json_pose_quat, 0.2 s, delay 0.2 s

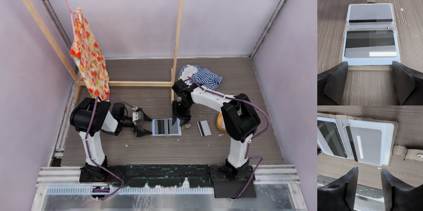R 247 -60 57, -3 25 -97, -3 -97 -25, 37. L 247 80 21, 2 -98 -21, -100 -2 0, 71. Camera -169 20 968, 50 1 -87, -1 -100 -2
{"right": {"position": [0.247, -0.060, 0.057], "rotation": [0.127, -0.992, 0.011, 0.016], "gripper": 0.037}, "left": {"position": [0.247, 0.080, 0.021], "rotation": [0.440, 0.556, -0.543, 0.449], "gripper": 0.071}}

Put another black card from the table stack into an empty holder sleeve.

{"right": {"position": [0.252, -0.058, 0.046], "rotation": [0.151, -0.989, -0.006, 0.001], "gripper": 0.036}, "left": {"position": [0.248, 0.079, 0.024], "rotation": [0.446, 0.549, -0.545, 0.451], "gripper": 0.070}}
